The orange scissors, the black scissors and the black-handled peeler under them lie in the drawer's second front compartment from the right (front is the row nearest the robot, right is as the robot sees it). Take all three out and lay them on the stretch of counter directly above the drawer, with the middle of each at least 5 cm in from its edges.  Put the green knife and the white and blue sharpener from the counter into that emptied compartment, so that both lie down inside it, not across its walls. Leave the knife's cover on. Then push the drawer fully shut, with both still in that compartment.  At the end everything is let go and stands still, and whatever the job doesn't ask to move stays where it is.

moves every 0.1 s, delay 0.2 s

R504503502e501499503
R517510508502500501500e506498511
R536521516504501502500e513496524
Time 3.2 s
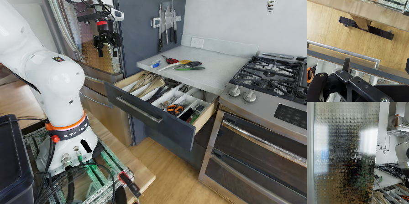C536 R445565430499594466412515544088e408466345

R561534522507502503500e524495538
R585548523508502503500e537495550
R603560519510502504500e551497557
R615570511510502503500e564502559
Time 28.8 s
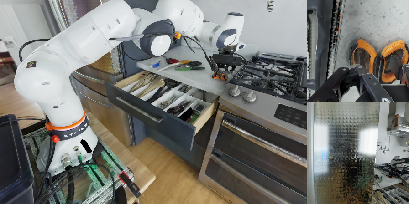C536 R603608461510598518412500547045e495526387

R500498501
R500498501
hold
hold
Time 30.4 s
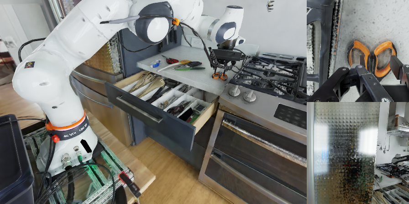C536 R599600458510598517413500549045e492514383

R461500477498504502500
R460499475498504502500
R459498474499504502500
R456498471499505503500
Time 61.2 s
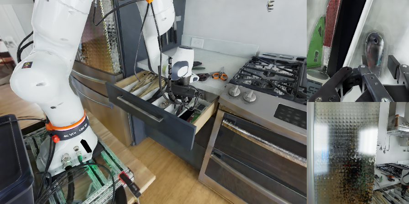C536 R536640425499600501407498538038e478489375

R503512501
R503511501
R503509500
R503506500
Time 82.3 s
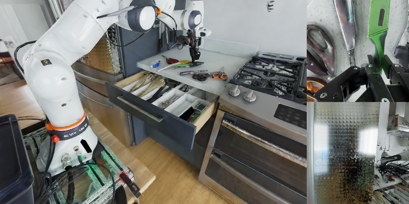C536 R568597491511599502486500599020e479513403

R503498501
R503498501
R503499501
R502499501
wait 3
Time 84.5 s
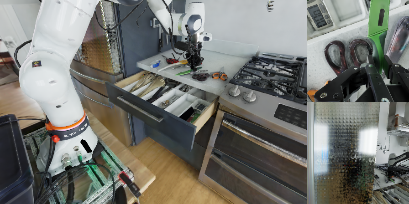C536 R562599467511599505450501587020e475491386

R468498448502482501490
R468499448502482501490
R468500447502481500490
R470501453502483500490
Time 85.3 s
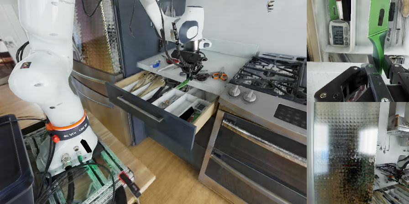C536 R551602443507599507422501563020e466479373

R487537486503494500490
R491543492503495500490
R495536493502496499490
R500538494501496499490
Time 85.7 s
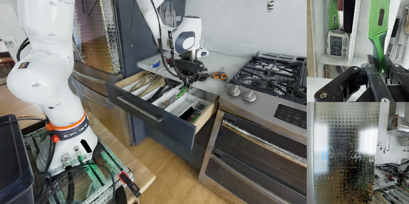C536 R547611438506599509417500556020e468480371

R503540495501496498490
R505545498501495498490
R505536499501496498490
R506535500
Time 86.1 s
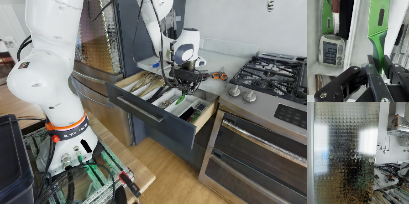C536 R546623437505599510415499553020e474484372

R507532500
R507530499
R507528499
R506524499
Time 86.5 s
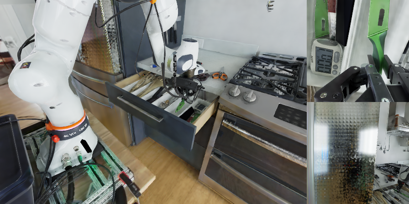C536 R547633438505599510414499550020e479491375

R506516498
R505513498
R505510497
R504510497
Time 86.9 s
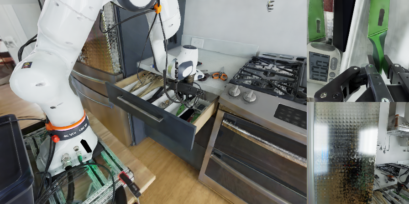C536 R547640439504599511413499549020e483495377

R504510496
R503511496
R503511496
R503509496
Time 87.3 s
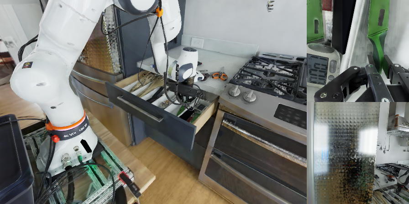C536 R548643439504599511413499549020e484497377

R503506496
R504503496
R504501496
R503500496
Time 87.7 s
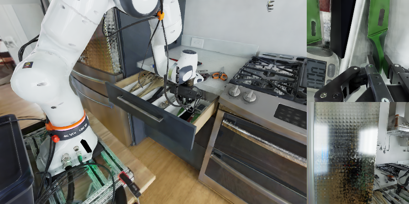C536 R548645439504599511413499549020e485499378

R502500496
R500500497
R498500497
R497500498
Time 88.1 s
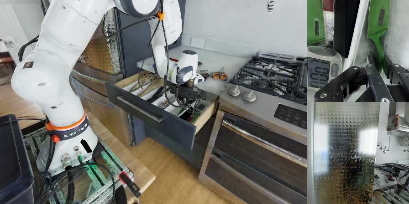C536 R549646439506599511413500550020e485499378

R497500498
R497500498
R498499499
R499498499
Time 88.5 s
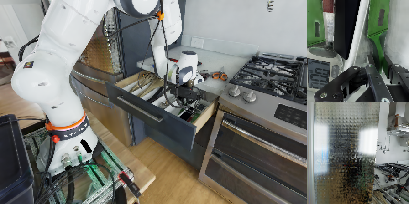C536 R549646438506599511414500550020e485499379

R499498499
R499498499
R499498499
R499498499
R499498499
R500498499
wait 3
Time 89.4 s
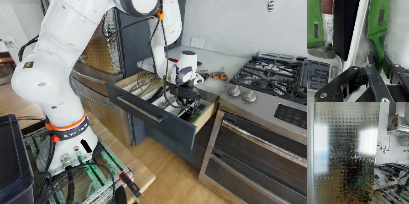C536 R548646438506599511413500550020e485499379

hold
hold
hold
R500500500499499501514
R500500500499499501510
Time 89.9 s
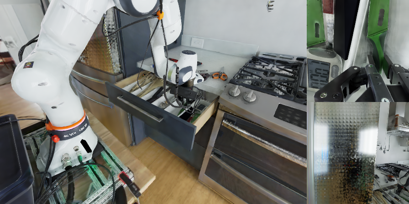C536 R548645438507599511413500550020e485499378

R500500500499499501510
hold
hold
hold
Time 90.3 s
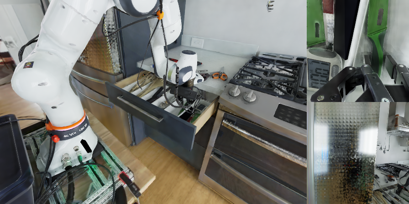C536 R549645438507599511413500550030e485499378

hold
hold
R501501502
R501501502
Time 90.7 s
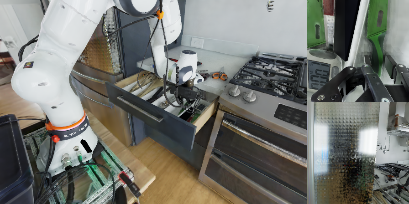C536 R548645437506599510413500550030e485498378

R500501502
R500502501
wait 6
R500489501
R501476501
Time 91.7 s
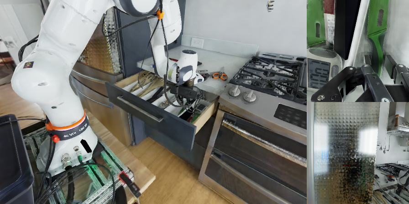C536 R548645438506599510413500549030e485498378

R498454503
R495435504
R482427514499499500500
R469427522498498501500
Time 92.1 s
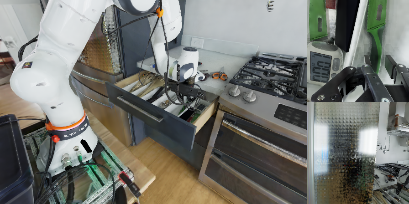C536 R549640439506599511413500549030e483496377

R456433530497497501500
R450439534497496502500
R449445537497497502500
R450449540497498502500
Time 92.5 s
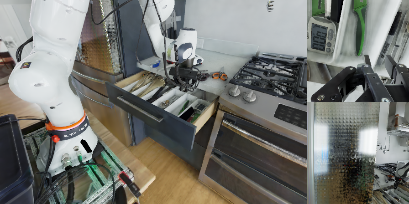C536 R544620448505599509411500545030e474486375

R456459538497499501500
R463467536498500501500
R469474535498500501500
R478482525
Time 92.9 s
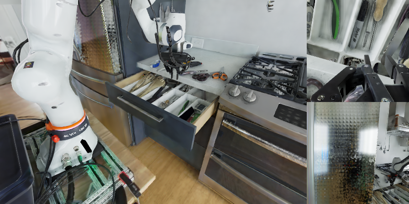C536 R531606461504600507408501539030e465480378

R480486528499501502500
R480488532499501502500
R477489540499500502500
R481492535
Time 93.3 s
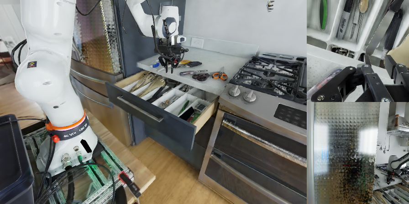C536 R525601470503600505407501537030e462479381

R481497537499500501500
R483500539
R482502544498500501500
R486502537
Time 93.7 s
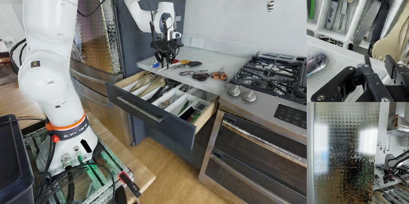C536 R518598480502600504406500535030e462481384

R486502539498500501500
R486503541498500500500
R483503546498499500500
R486503539
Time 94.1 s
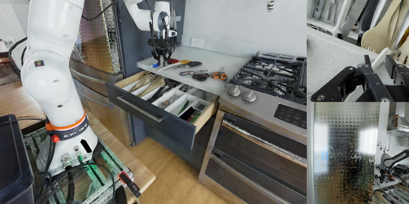C536 R514598490501600503405500532030e463485390

R486503539
R488503536499500500500
R488503535
R488503532498500500500
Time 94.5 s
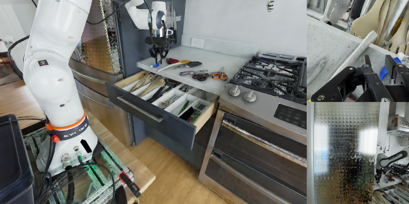C536 R509598501500600502405500530030e465490396

R490503529
R493503521
R495503518
R495502516
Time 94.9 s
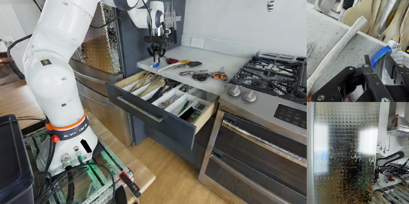C536 R506598508499600501404499528030e465494400

R494502515499501499500
R493502515
R493502515
R493502515
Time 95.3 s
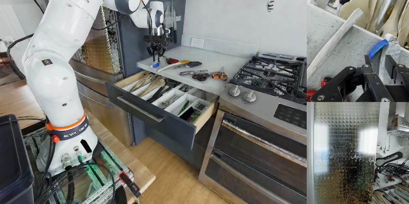C536 R505598512499600501404499528030e466497403

R494502514499501499500
R495502511
R496502508
R497502506
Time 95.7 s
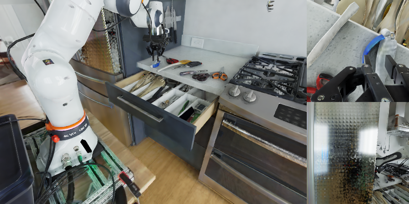C536 R504598514498600501404498528030e466498404

R496502505
R496501505
R497501505
R498501503
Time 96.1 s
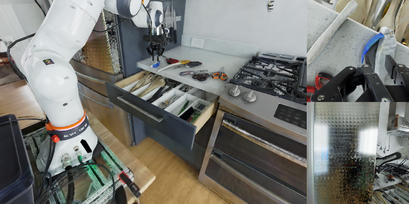C536 R504598515498600501404498528030e466499405

hold
hold
hold
hold
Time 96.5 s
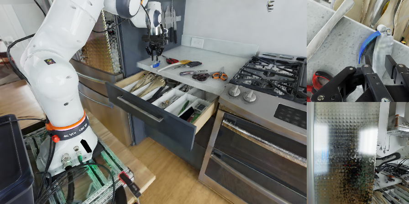C536 R503599516500600500404500529030e465500407

hold
hold
hold
R498501506500503500513
R496502511500507500513
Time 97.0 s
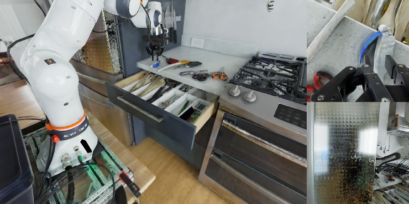C536 R503599516500600500404500529030e465500407

R495508516500510500509
R495513517500510500500
R496515515500509500500
R499515511500506500500
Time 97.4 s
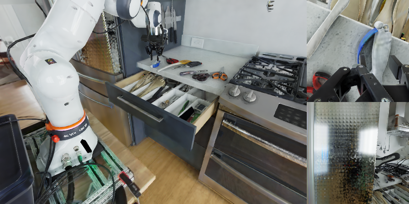C536 R502599518500600500406500535043e464502408

R501513507500503499500
R502511504
R502510504
R502510504
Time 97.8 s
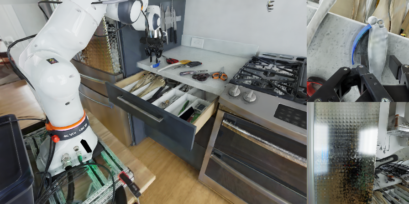C536 R501604521499600499409500541042e464505411

R502510504
R501508505
R501505506
R501503507
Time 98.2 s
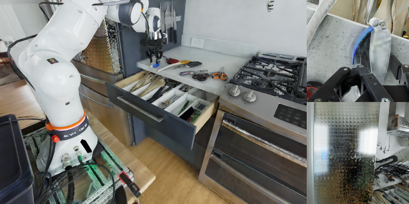C536 R501607520499600498409500541042e465506412

R502501507
R502501506
R502501506
R501502505
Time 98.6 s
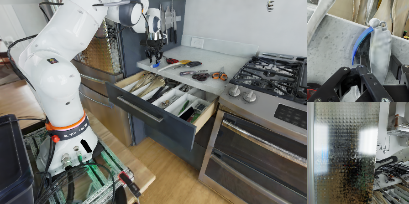C536 R501607520499600498409500541042e465507412

R501502503
R500501502
hold
hold
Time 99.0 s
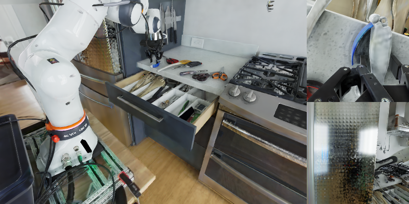C536 R501608522500600500409500541042e465507412

hold
R500500499500500500460
R500500499500500500460
R500500499500500500461
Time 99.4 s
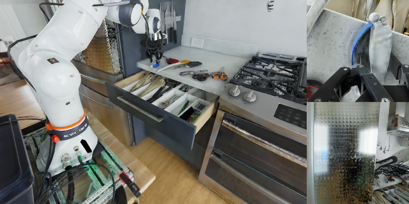C536 R501608522500600500409500541040e465507412

R500500499500500500471
R500500499500500500472
R500500499500500500472
hold
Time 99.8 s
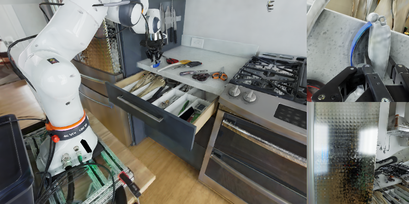C536 R502608522500600500409500541028e464507412

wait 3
R500493498
R500486497
R500477493
R500469488
R499468484
R497470480
R493479482498500503490
R491487485498500504490
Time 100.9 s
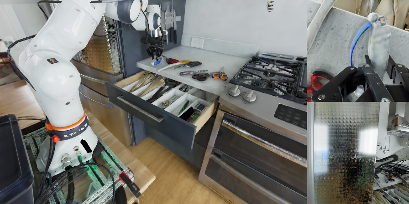C536 R504601522503600502409502541028e464504410

R489492487497499504490
R489495490498499504490
R489494491498499504490
R490493491498500504490
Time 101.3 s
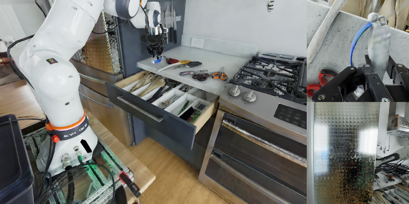C536 R504599520504600501409503542028e464501408

R491493492498500504490
R494494495499499503490
R497497497
hold
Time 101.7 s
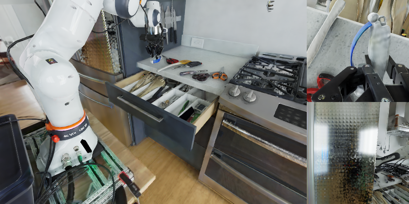C536 R502598518501600500409501542028e463500408

hold
R500502501
R500501502
R501501502
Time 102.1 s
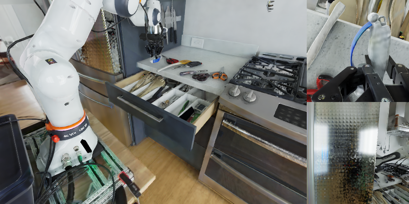C536 R502597517500600499409500541028e464499407

R501500502
R501500502
R501500502
R501500502
R501500502
R503501490500501500490
R505501479500502500490
R507501464500504500490
R508500455501504499490
R507499449502504499490
R506498446501504498490
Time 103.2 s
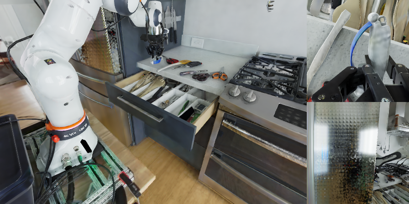C536 R504598512499600498410500543027e464497404

R504498445501504498490
R503498445501504498490
R500498459502502498490
R501499458502502498490
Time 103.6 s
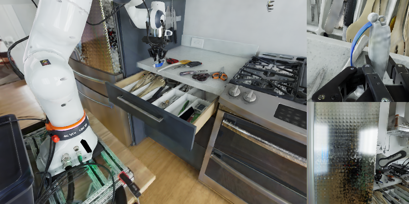C536 R507598498498600498412499547027e463489396

R502499457502503498490
R504500452502504498490
R503498462502503498490
R505500461502503498490
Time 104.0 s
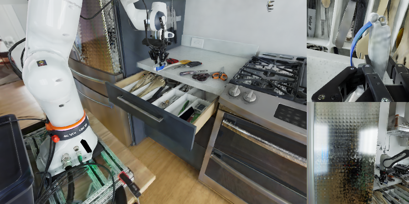C536 R508599486498600498413499550027e461483389

R506501460502503498490
R508503455502503498490
R507502465502503498490
R508504464502503498490
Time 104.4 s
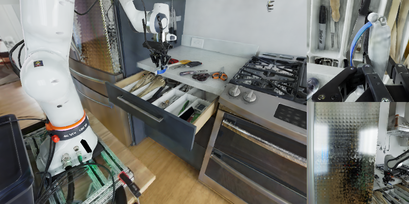C536 R511600474498600498415499553027e458478384

R510506463502503498490
R512509458502503498490
R511506466501503497490
R512508466501503497490
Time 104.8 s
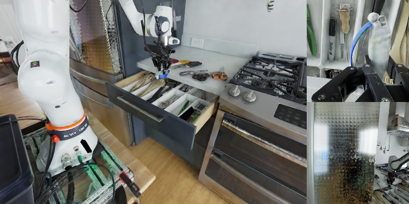C536 R513602463497600499417499555027e456476380

R513510466502503497490
R516513462502503497490
R513510470502503498490
R514512470502503498490
